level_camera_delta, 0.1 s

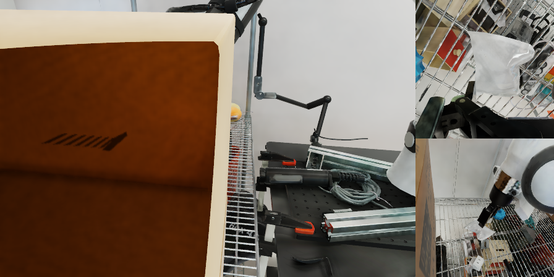R -159 366 429, 1 100 -5, 48 -4 -87, 89. Camera 482, 0 45 89, 100 0 0

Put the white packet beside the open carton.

R482504496504501501501
